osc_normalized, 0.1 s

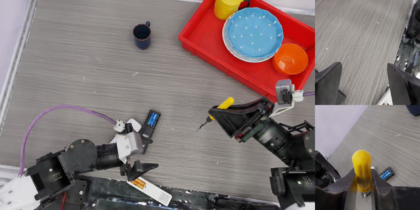R 266 -130 244, 57 82 -7, 60 -48 -64, 15. L 147 15 159, 28 -91 -29, -90 -36 26, 61. Camera 145 1 756, 22 2 -98, 13 -99 0

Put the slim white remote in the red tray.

[0.004, -0.029, -0.008, -0.074, -0.059, -0.044, 1.00, -0.052, 0.037, -0.065, 0.012, -0.034, -0.097, -0.42]
